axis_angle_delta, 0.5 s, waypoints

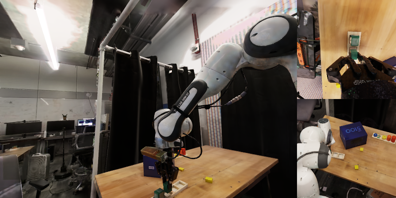R 466 204 51, 0 -1 -100, 97 26 0, 25. Camera -59 514 366, 90 -41 14, -41 -91 -5

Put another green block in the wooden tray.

position: 0.4 0.4 0.1; rotation: 0.56 0.76 0.33 0.4; gripper: 0.0
